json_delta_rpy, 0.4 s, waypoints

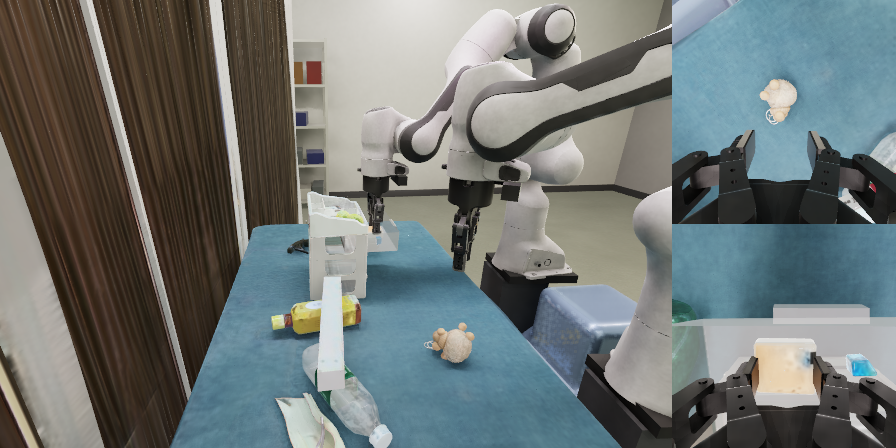R 458 -226 163, 0 0 -100, -7 100 0, 44. L 337 145 236, 0 0 -100, 50 87 0, 45. Camera 582 743 521, -1 -94 -34, -100 1 -1

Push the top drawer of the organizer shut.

{"right": {"position": {"x": -9.7, "y": 1.2, "z": 53.6}, "grip": 0.65}}
